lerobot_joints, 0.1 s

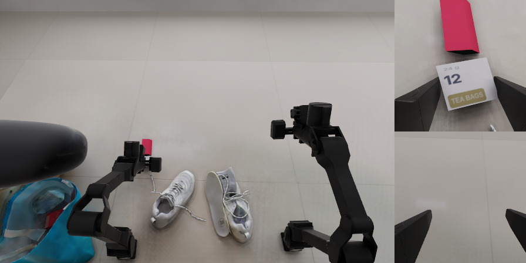R joints -1 71 74 -43 -1 -1, 358 -313 285, 77 0 -64, 0 -100 0, 86. L joints -5 91 40 -6 1 0, 354 274 25, 54 -6 -84, -10 -99 1, 56. Camera -87 34 954, 54 -1 -84, -4 -100 -2
{"right_j1.pos": -0.6, "right_j2.pos": 70.5, "right_j3.pos": 73.9, "right_j4.pos": -43.1, "right_j5.pos": -0.6, "right_j6.pos": -0.7, "right_grip.pos": 100, "left_j1.pos": -5.5, "left_j2.pos": 91.3, "left_j3.pos": 40.1, "left_j4.pos": -5.9, "left_j5.pos": 0.8, "left_j6.pos": 0.0, "left_grip.pos": 65}

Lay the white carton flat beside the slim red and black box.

{"right_j1.pos": -0.6, "right_j2.pos": 70.5, "right_j3.pos": 73.9, "right_j4.pos": -43.1, "right_j5.pos": -0.6, "right_j6.pos": -0.7, "right_grip.pos": 100, "left_j1.pos": -5.5, "left_j2.pos": 91.3, "left_j3.pos": 40.1, "left_j4.pos": -5.9, "left_j5.pos": 0.8, "left_j6.pos": 0.0, "left_grip.pos": 60}
